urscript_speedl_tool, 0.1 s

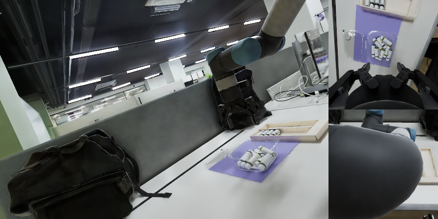R 244 205 674, 0 100 0, 67 0 -74, 85. Camera 381, -2 5 100, 93 37 0

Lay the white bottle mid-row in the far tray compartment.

speedl(in_tool([-0.005, 0.001, 0.010, 0.02, 0.01, 0.01]), a=5)
rq_move(0)
